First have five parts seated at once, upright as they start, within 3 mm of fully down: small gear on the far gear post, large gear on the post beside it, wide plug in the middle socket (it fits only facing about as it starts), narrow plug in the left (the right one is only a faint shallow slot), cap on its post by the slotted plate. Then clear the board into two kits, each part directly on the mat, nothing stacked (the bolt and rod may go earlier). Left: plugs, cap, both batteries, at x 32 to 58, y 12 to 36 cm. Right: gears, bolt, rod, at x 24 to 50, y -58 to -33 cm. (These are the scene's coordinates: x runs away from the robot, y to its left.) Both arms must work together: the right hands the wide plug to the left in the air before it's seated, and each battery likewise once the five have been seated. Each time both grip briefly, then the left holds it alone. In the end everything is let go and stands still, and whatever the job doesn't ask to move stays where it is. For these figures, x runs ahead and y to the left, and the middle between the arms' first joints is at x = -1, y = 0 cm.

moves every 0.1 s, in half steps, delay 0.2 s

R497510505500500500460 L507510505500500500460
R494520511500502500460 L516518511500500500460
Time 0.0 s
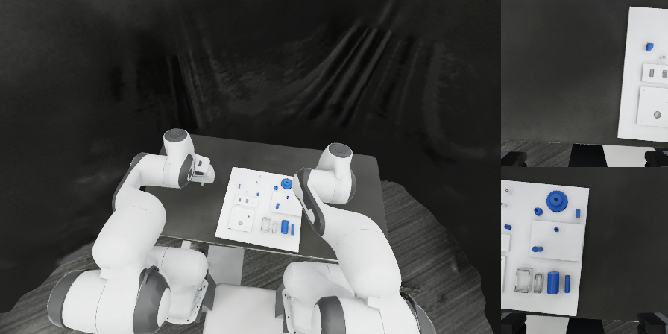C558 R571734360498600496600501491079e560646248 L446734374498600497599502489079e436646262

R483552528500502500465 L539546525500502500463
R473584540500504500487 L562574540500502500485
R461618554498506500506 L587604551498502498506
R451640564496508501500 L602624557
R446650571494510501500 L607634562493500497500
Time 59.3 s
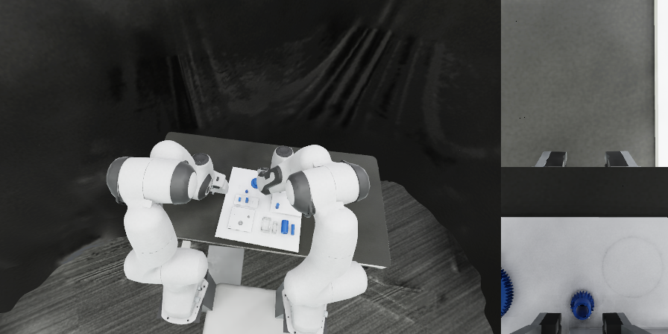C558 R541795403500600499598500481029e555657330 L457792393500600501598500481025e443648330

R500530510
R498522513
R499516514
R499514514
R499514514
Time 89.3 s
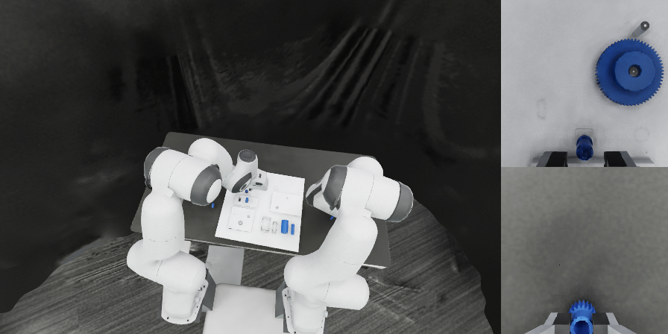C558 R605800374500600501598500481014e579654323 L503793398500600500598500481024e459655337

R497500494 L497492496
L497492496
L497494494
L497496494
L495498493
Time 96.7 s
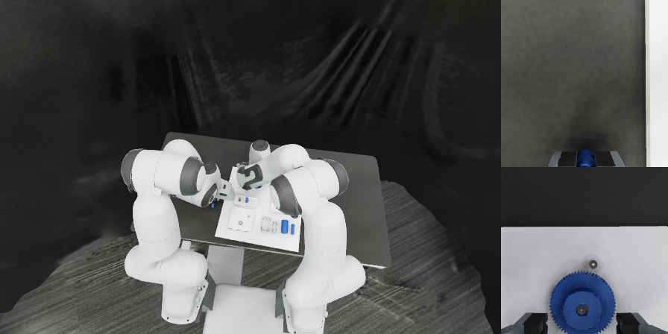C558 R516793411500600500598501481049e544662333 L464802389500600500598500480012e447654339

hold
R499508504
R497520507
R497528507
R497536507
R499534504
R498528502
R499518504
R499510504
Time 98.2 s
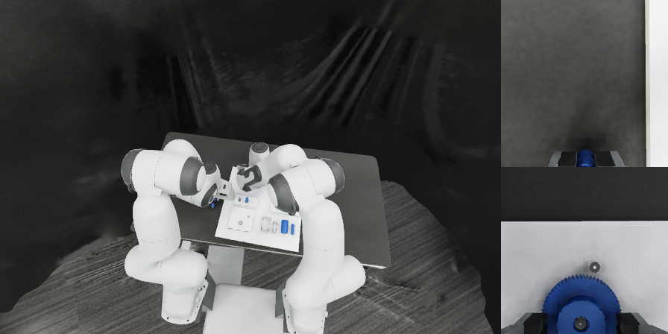C558 R516799411500600499598500481049e543665336 L464802389500600500598500480012e447654339

R500502500502498500471 L500500500
R500502500500498500471 L500504500
R501496496500500500487 L500504500500500500517
R501494492500500500488 L500502500500500500517
R501486492500500500488 L500500498500500500516
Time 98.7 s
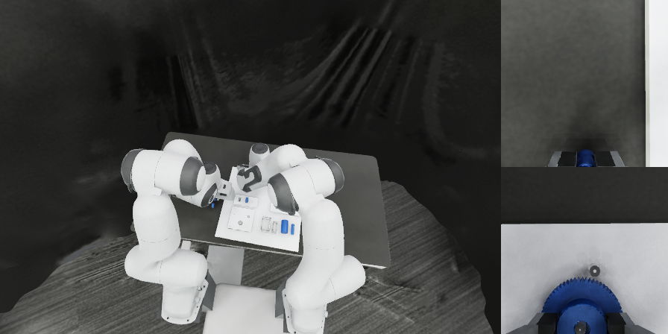C558 R516799411500600500598500481033e543665336 L464802389500600500598500481012e447654339

R501478492 L499498496
R503464491 L499490496
R503452491 L499484496
R503436491 L499476496
R503424491 L499466494
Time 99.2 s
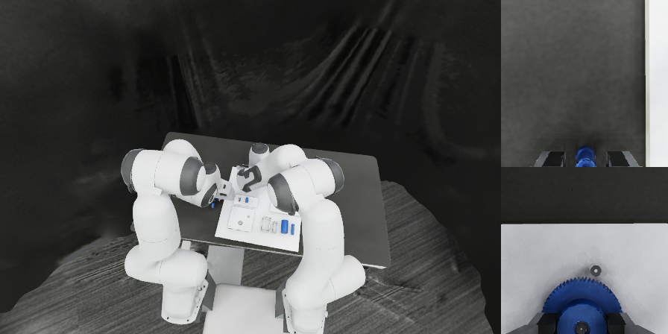C558 R516799411500600501598501481033e544664335 L464802389500600501598500481027e447653338

R528424485 L499456492
R553430478 L496448491
R597450466 L510444488
R633468451 L522442488
R657482445 L558454483
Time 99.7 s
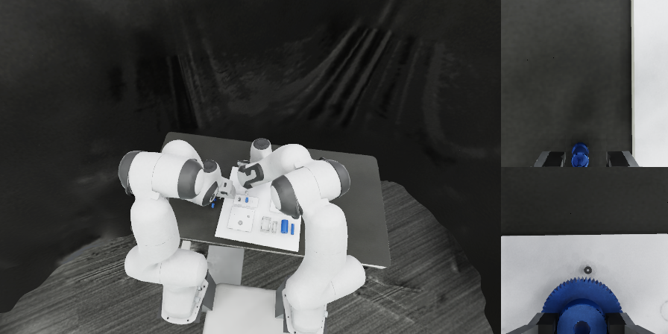C558 R523789411500600502598500480033e548659330 L466796390501600502598500481027e447651334

R660486442 L588464482
R656488443 L614476479
R648486443 L631482482
R644486443 L636486489496496503500
R642486444 L635488496496496503500
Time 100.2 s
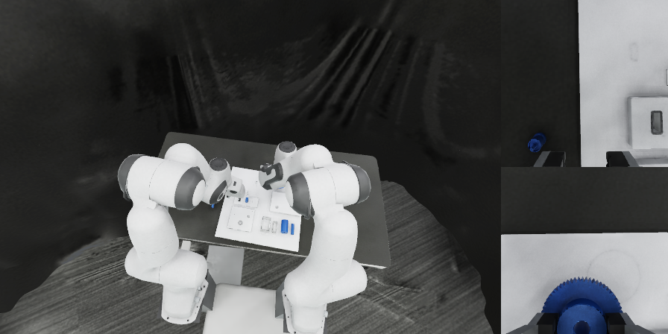C558 R550790405502600500598499480033e557655327 L481791387501600502598499479027e450648328

R643486446 L612504500496496503500
R641486446 L590520504494496503500
R639488448 L554534508495496505500
R639488448 L526544511495496505500
R637492449 L508536513497496505500
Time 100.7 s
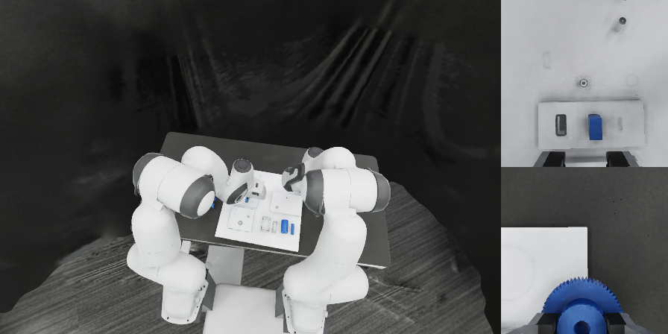C558 R579791398502600500598498480033e567653324 L502789384502600502598498479027e457649328

R637494451 L501526516497496505500
R620512456 L501516516
R603532461 L503510516
R560544473 L503508514
R528554485 L503508514
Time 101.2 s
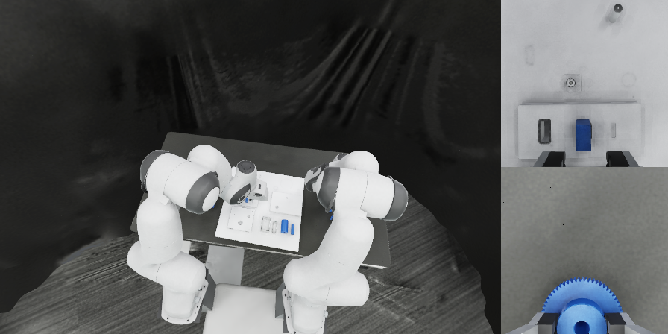C558 R606791390502600500598499480033e575653324 L503793384502600500598498480027e459652331

R504550497 L502508512
R493542505 L499508508
R493526507 L499506504
R495512507
R499504504
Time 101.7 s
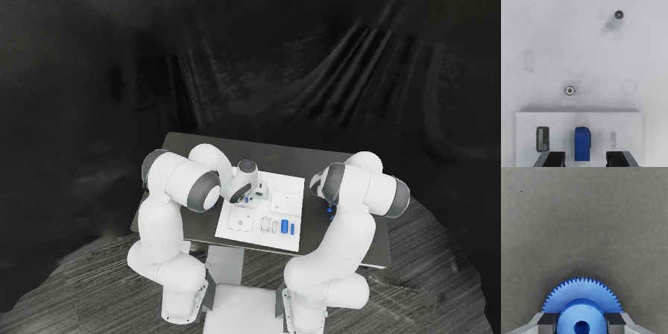C558 R610799387502600499598498480033e579657328 L504794386501600500598499481027e459652333

R499500504 L498496498
L498496498
L498496498
L498496498
L498496498
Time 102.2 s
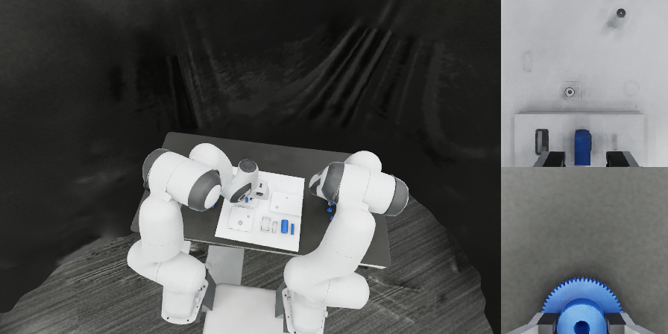C558 R610800388501600500598499480033e580658329 L504794386500600500598500481027e459653333

L498496498
L498496498
L500496498
L500496498
L499496496
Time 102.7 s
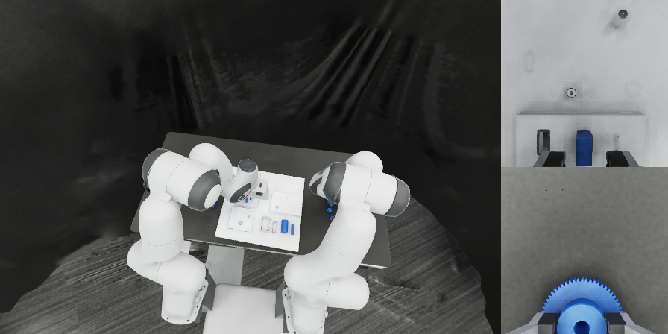C558 R610800388500600501598501481033e580658328 L504794386500600500598500481027e459653333

L499496496
L499496496
L500496498
L500496498
L498498498
L497498496
L497500496
L497500496
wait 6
R500502500 L503512504
R500504500 L503522508
R500504500500500500516 L503532508
R500504500500500500516 L503542508
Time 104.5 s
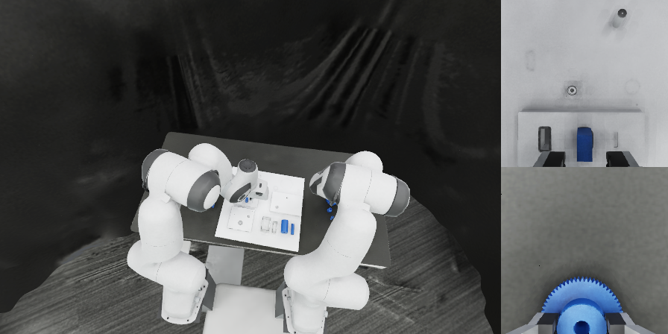C558 R610800388499600500598501481034e580658329 L503794386500600500598500481027e459653333

R500498498500500500515 L501544506
R499494496 L503544506
R499486496 L505536505
R499478496 L507530507
R499464496 L508524509
